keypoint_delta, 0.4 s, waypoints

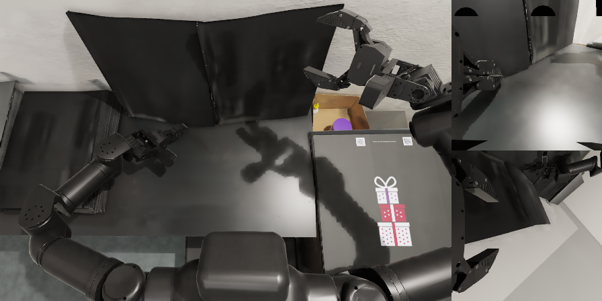R 153 562 404, -78 27 56, 11 -82 56, 108. L -232 1051 379, 51 62 59, -40 78 -47, 0. Camera 1083, -5 96 26, 100 6 0

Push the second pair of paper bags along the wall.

R500500500499503498500496503 L491500524497503498501496502
